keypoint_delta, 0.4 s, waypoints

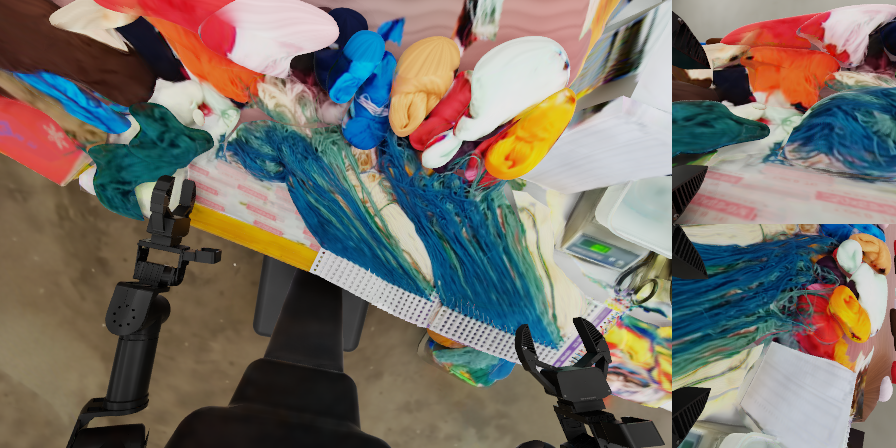R 405 512 -305, -13 58 80, 99 -1 17, 94. L -361 670 -51, 22 19 96, -4 98 -19, 87. Camera 745, -1 97 -24, 100 1 0

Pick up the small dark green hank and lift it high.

L500515520501487503499513497
